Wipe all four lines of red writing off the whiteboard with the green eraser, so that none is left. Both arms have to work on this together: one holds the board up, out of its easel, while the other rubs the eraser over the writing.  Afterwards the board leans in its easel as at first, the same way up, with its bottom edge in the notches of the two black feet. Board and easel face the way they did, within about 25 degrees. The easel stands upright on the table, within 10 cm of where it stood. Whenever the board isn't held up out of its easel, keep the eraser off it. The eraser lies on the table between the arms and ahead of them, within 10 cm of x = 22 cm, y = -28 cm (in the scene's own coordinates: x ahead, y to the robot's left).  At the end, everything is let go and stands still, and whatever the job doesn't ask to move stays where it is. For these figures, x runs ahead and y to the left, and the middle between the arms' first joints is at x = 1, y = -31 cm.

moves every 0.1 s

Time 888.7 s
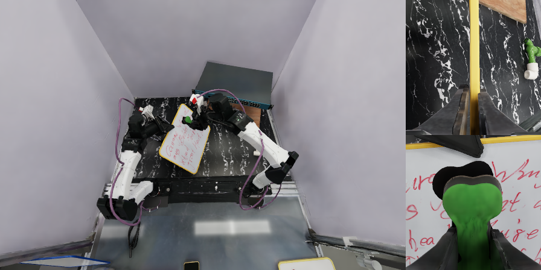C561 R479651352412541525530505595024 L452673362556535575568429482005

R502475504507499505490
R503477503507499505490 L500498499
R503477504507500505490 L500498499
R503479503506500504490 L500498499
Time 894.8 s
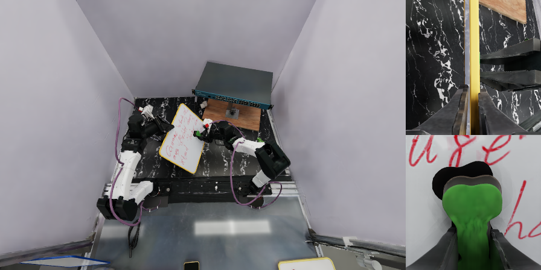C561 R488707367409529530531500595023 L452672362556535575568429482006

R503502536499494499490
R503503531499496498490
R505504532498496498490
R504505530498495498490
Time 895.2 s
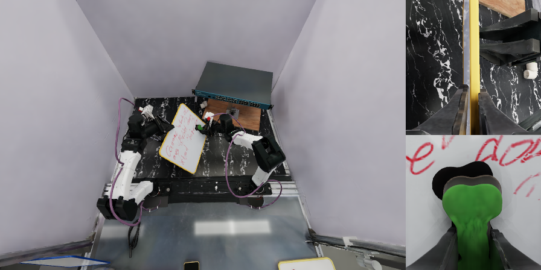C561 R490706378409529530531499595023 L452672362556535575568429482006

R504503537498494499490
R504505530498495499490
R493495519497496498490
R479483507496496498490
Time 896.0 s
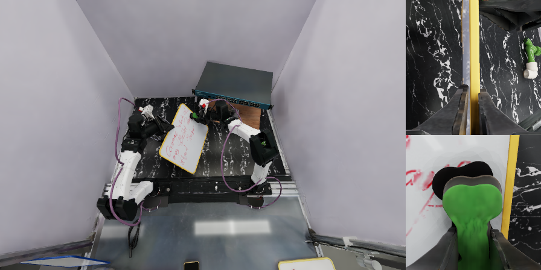C561 R482692389407525527527494596023 L453672362556535575568429482006

R484516457491500496490
R491513462492501497490
R489504459495500498490 L501497502
R486500458 L501496502
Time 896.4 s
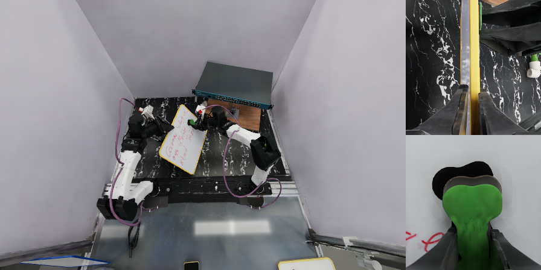C561 R479696379408530526527499596023 L452673361556537575569430483006

R485501453 L501496502
R487501461 L500496502
R487501461 L501496502
R487502461 L501497502
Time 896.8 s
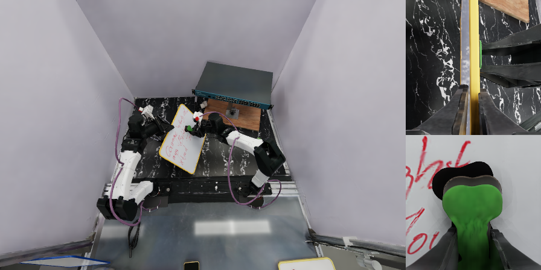C561 R475695367408530526527498596023 L452673362556536575569430483006

R487504454 L501498501
R488503461
R487503460
R487504460
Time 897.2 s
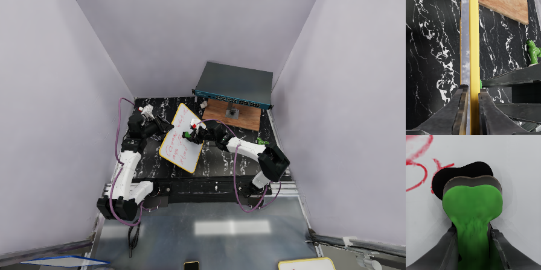C561 R472695356408530526527498596023 L452672362556535575569430481006

R486506453
R489506460
R489507461
R490508462497501499490
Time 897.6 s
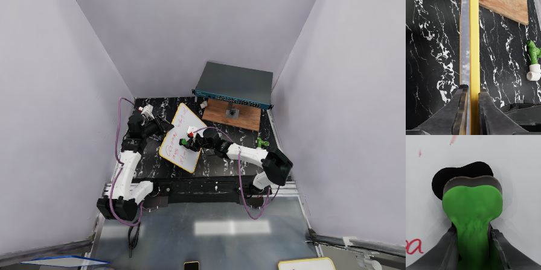C561 R469695345408529526526497596023 L452672362556535576569431481006

R489508455 L501502499
R490507460 L501501499
R491509461
R492510463498502499490
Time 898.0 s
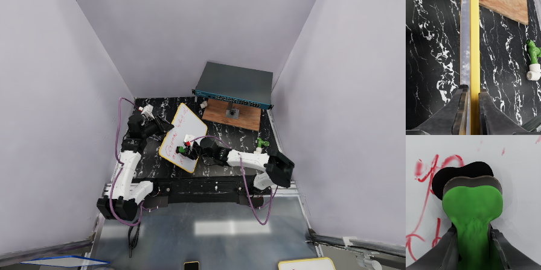C561 R466695333408529526526497597023 L452672362556535575569431481006

R492511456498502499490
R493510462
R485493479497501499490
R477477497497502499490
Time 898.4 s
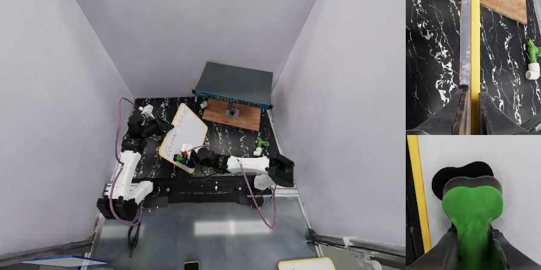C561 R463696323408530525525497597023 L452672362556534575569430480006

R468463506498502499490
R460453509 L499502499
R476472519 L499502499
R493494530497500495490 L499503499
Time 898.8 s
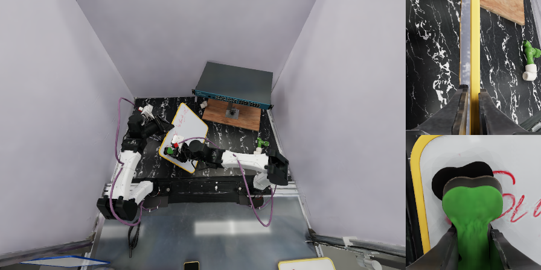C561 R454680326407525526526498596023 L453672362556534575568429482006

R507511540497500494490 L499502499
R508515534497499494490 L499503499
R506512533498498495490 L499503499
R504510531499496495490 L499503499
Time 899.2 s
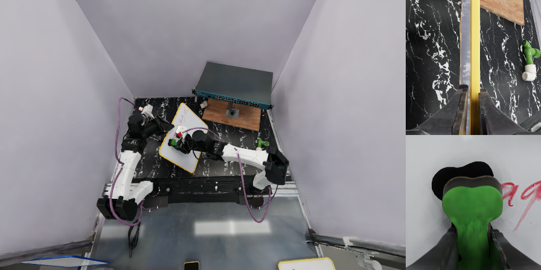C561 R458682338408527528529500596023 L452672362556534575568429482006

R505509537500496496490 L499502499
R504508532500497496490 L499502499
R505509534500497496490 L500502499
R504507533500496497490
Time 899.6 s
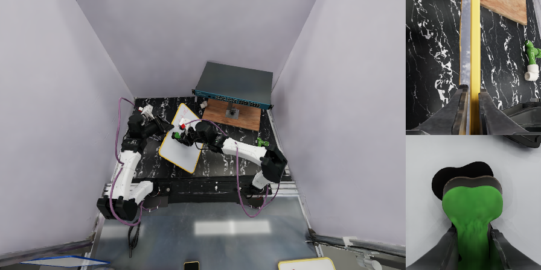C561 R461683350408528528529500596023 L452672362555535575569430482006

R504505538500496497490
R503505532500497498490
R504506533499497497490
R504507532499496497490
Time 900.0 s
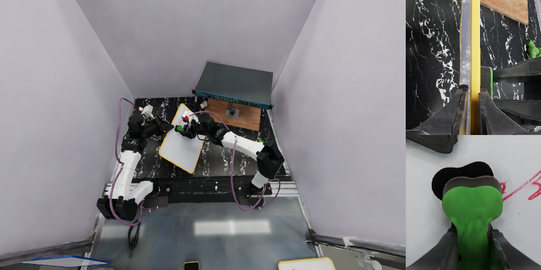C561 R464683361409529529530500595023 L452673362555536575569430483006

R504504537499495498490
R503505532500497498490
R505507533499497497490
R504507532499496497490
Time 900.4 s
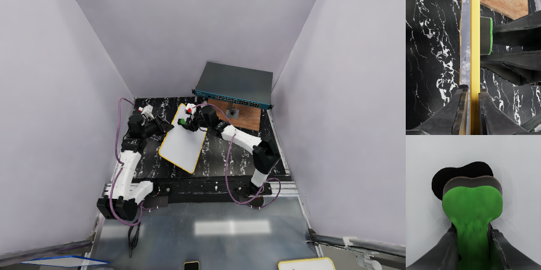C561 R466683373409529529530500595023 L452673362555536575569430483006

R503504537499495498490
R503506531499496498490
R506509533498497498490
R505509532498496497490
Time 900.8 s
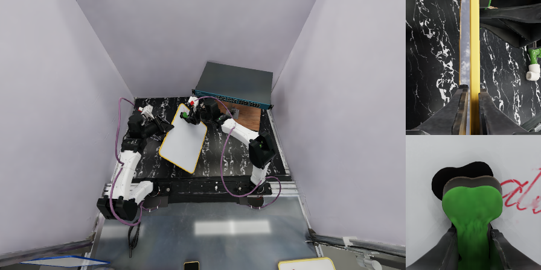C561 R469682384409528529530500595023 L452673362555536575569430483006

R504506537498495498490
R502506530499496498490
R506515518498497498490
R506522503497497497490
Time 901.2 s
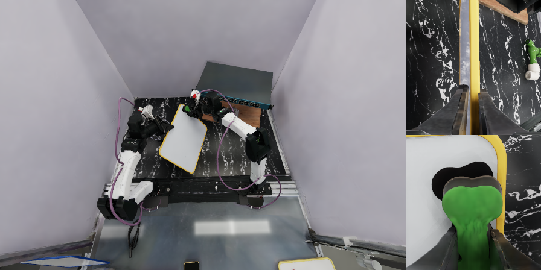C561 R472682395409528529530499595023 L452673362556536575569430482006

R516516491497496498490
R528514485497496497490
R535510482497496498490 L499498501
R540496480499497499490 L499497501
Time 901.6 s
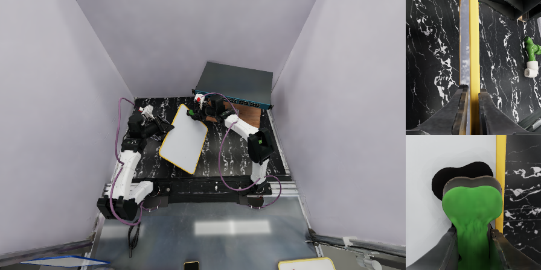C561 R479688393409531528530502595023 L453673361557536574568429482006

R541485478501496501490 L498498502
R539483475502496501490 L497500502
R539485474501495501490 L497501502
R539490473500495500490 L497501502
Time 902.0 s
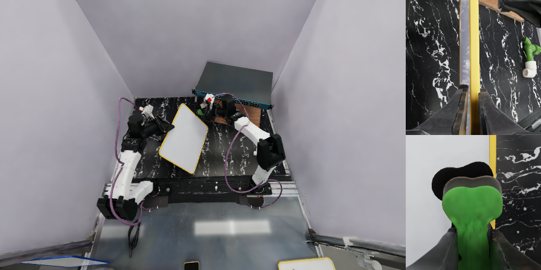C561 R492683389409529530531499595023 L453672362557535574568429481006

R538496474498495499490 L497501501
R539498473497495499490 L497501501
R538498473497494499490 L498501501
R536499473497494499490 L498501501
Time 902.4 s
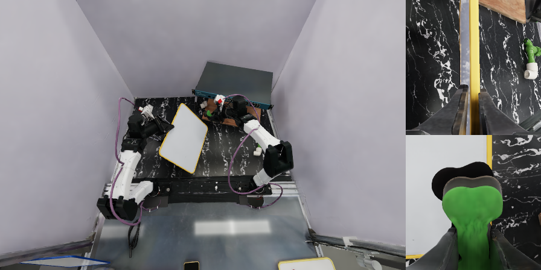C561 R506680385409529531532498595023 L452672362556535575568430481006

R525501476497494500490
R519502477496494500490
R515504479496494500490
R515504480495494500490
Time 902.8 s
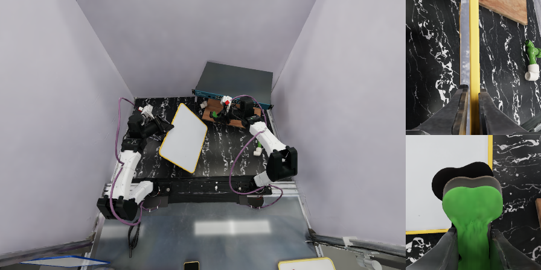C561 R513679381409528530531498595023 L452672362556535575569430482006

R514503481496495500490
R513503482496495500490
R509503482496495500490
R508504483495495500490
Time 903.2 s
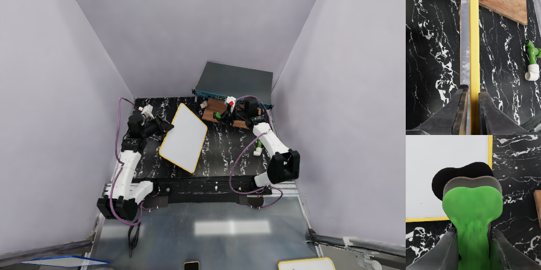C561 R517678380409529530530497595023 L452672362556535575569430482006

R507505484495495500490
R508504485495496500490
R506504485495496501490
R503503486496496501490
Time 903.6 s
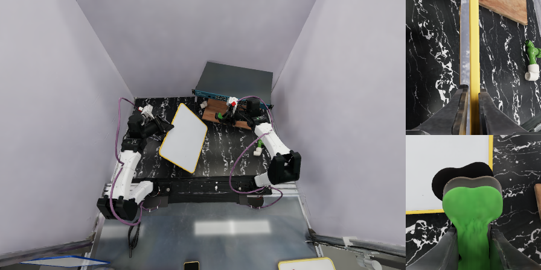C561 R520678379409529530530497595023 L452672362556535575569430482006

R500503486496496501490
R499504488496496501490
R499505488495496501490
R498505489495496501490
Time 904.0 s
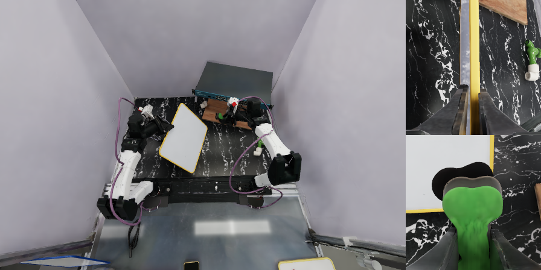C561 R520678378409529529530497595023 L452672362556535575569430482006

R498504489496496501490
R499504490496497501490
R499503493497497500490
R500501496
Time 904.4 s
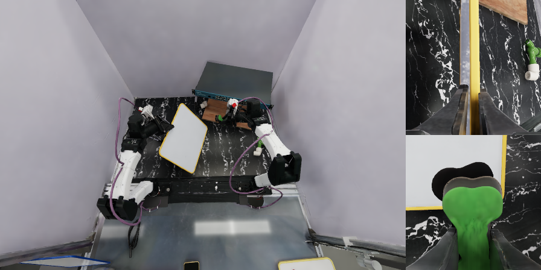C561 R520679376408530525527501596023 L452672362556535575569430482006

hold
R500497502
R500496503
R499496503
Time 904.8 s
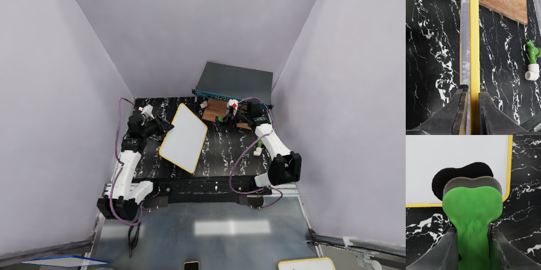C561 R520680375408530524526502597023 L452672362556535575569430482006

R499496504
R499496504
R499496504
R500497503
R500500502
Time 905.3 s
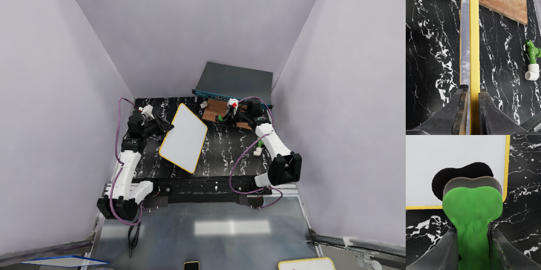C561 R520678375408529525526501597023 L452672362556535575569430482006

R500501502
R500502501
R496509496498503496490 L489497508501501500495
R491516490495506492490 L477495517
R490521487493508489490 L470494523501503500495
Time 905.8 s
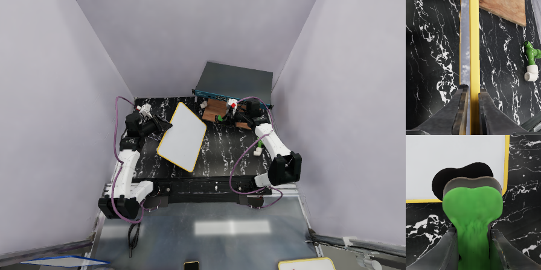C561 R518679375409532526527500596023 L448670364555534576569430481006

R488526481491510486490 L466497528500503501495
R491529478490512485490 L469500526499506501495
R494531479489513484490 L473501521498507500495
R495534478488514484490 L472500520498508499495
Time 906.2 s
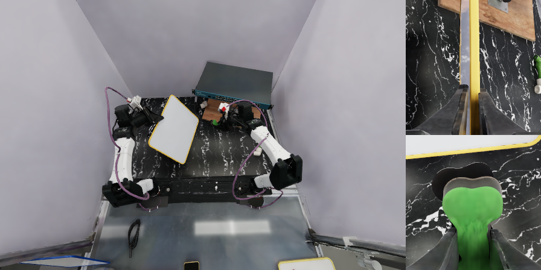C561 R513684370415544528532502595023 L436667374554533577570431480006

R496535480488515483490 L471501520498508499495
R498535480488515484490 L472503518497508499495
R498534479489515483490 L471505518496507499495
R499534479489515483490 L471507517496507498495
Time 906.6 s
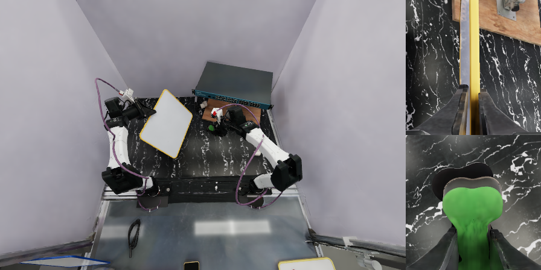C561 R508691364424558531540504591023 L425665383556533576571433477006

R499533480490515483490 L473508515495507497495
R499533481489515483490 L471509516495507497495
R499534482489516482490 L470510516495507496495
R499534484490515483490 L472510514495507496495
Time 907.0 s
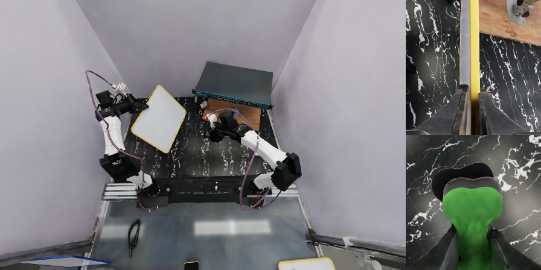C561 R505698358436570531548506587023 L414663391557533575571435475006

R498532484490515482490 L471512514494507495495
R497526486492515483490 L471513513494507495495
R496521488493515484490 L474513511494507494495
R495522487494515484490 L472514511493507493495
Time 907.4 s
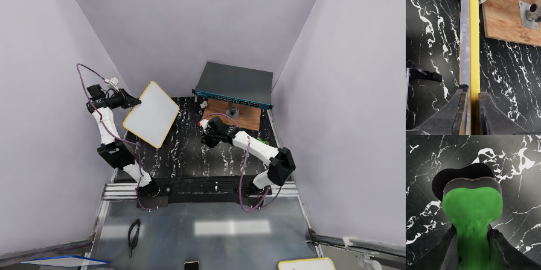C561 R502706352450581529556505583023 L402663399558534574573437472006

R496524485494515484490 L472514510493507493495
R497524486494514485490 L475513510493507492495
R494530486495513486490 L487524505492506491495
R491534488496512488490 L500534500491505490495
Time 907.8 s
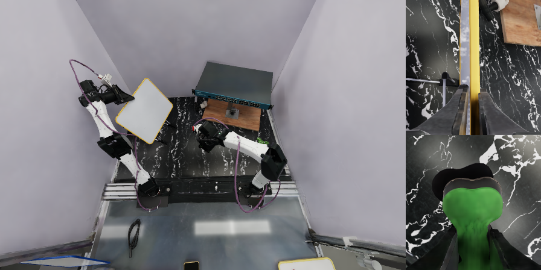C561 R498713347463589526563504578023 L391665406558535574574439470006

R492532491498510490490 L510535495490505489495
R490535493500508493490 L511527494492504489495
R488534497502507496490 L509513494495504492495
R486535500503505498490 L508506494497504493495
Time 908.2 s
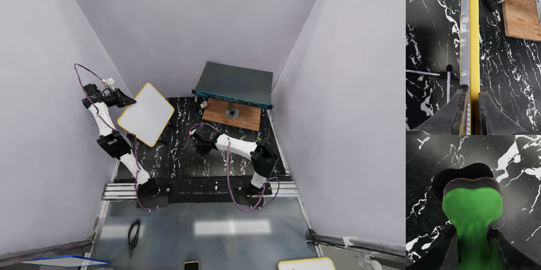C561 R493722344469592525566502575023 L391672406560536572572436473006

R491532499503504498490 L509504492497503493495
R498533499503504498490 L509503492497503493495
R502530500503504498490 L509504492496503492495
R503528501503504498490 L509503492496503493495
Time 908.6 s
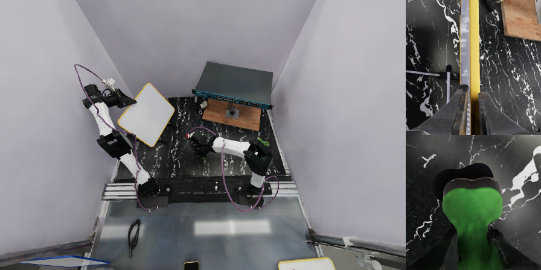C561 R491730344469592525567502574023 L391673406561535571571435472006

R503527501503503497490 L508501492497503494495
R504525500503503497490 L507502493496502495495
R505522499503503497490 L504503495497501496495
R506521499502503497490 L502502497
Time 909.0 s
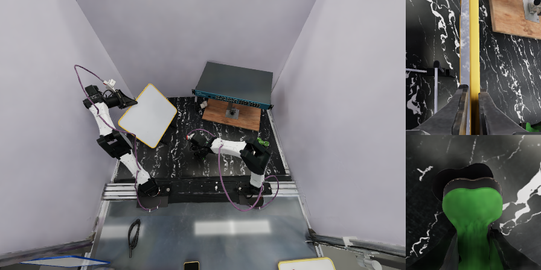C561 R490734344469591526567502574023 L393673405564534569566430472006

R506520499502503497490
R507521499502502497490
R508520498502502497490 L500497500
R508516498502502496490 L500498500
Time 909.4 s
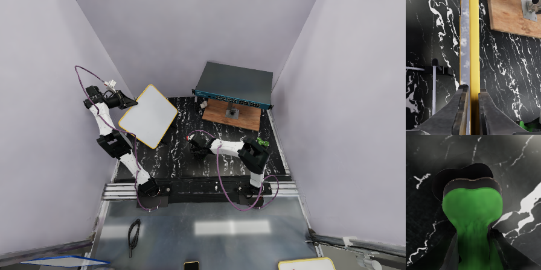C561 R489737344468591526567502574023 L393674405565534568566430473006

R508513498502502496490 L500498500
R508511498502502496490 L500498500
R508510498502502497490 L500498500
R508510498502502497490 L500498500
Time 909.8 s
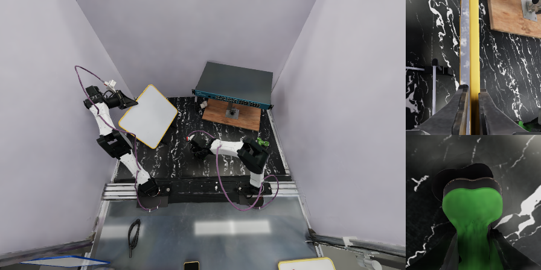C561 R490738344469591527567502574023 L393674405565534568566430473006

R508509498501502497490 L500498500
R506506499501502497490 L499498500
R502502501 L499498500
L500498501
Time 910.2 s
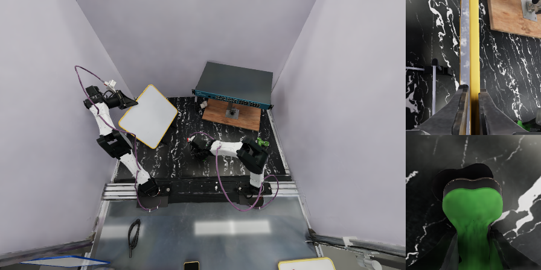C561 R491740344472592528569499573023 L393674405565534568566430473006

L500498501
hold
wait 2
R500500500500500500530 L499506509499500500495
R500500500500500500530 L498514517498499498495
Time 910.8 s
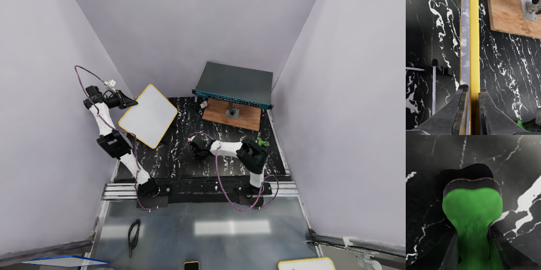C561 R491740344472592528569499573036 L393673405564534569566430473006

R500500500500500500528 L496522525498499497495
L495531532497499496495
R501485500 L496535528496500497495
R501470500 L497534521496500498495
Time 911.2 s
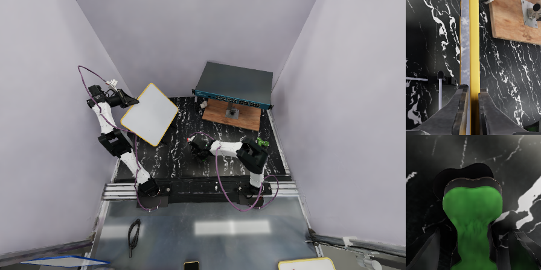C561 R492740343472592528569498573051 L393677410565533569564428473006

R501455500 L499526512497499500495
R498457501 L499518508
R507453500501500503500 L499519506498499502495
R517458497501500503500 L500513504499499503495
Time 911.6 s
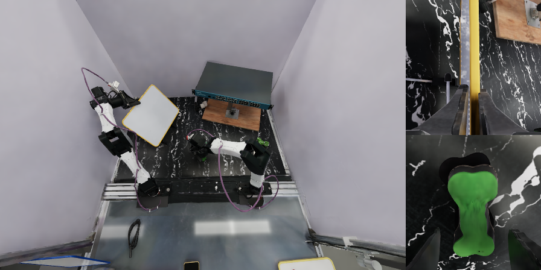C561 R492732343473592528569498572051 L393681412565533568564428474006

R525462494 L499510504500499504495
R525466494 L499511503500499504495
R525475494 L499508503500499505495
R520486493 L499507503500499505495
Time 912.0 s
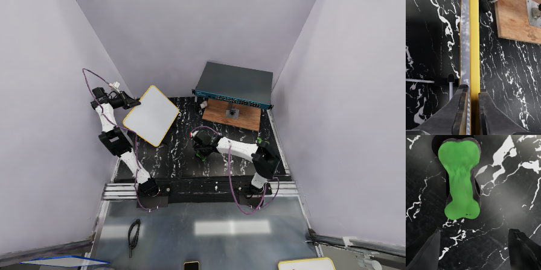C561 R496723343471591530570499571051 L393682412565533568564428473006

R514493493498498499500 L499507502501499506495
R509495494498498499500 L499508501502499507495
R507494495 L500511499502498506495
R506493496 L500511498501498504495
